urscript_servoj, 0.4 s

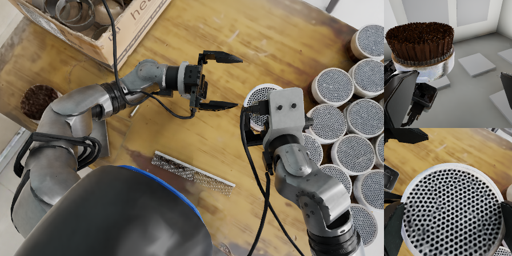R joints -46 -43 20 -28 80 64 -29, 315 -47 146, 64 48 -60, 62 -78 4, 76. L joints -47 43 -61 35 112 42 50, 329 27 133, 39 -91 16, 91 40 7, 82. Camera 107 -13 700, 18 11 -98, 52 -86 0
servoj([-0.8067, -0.7513, 0.3489, -0.4911, 1.3998, 1.1135, -0.5127]) # right
rq_move(18) # right
servoj([-0.8156, 0.7480, -1.0681, 0.6099, 1.9625, 0.7291, 0.8695]) # left
rq_move(0) # left

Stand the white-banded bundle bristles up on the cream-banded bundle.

servoj([-1.0682, -0.7089, 0.5052, -0.2317, 1.1665, 1.0978, -0.2063]) # right
rq_move(146) # right
servoj([-0.8692, 0.7474, -1.2080, 0.6458, 1.8718, 0.8132, 0.8560]) # left
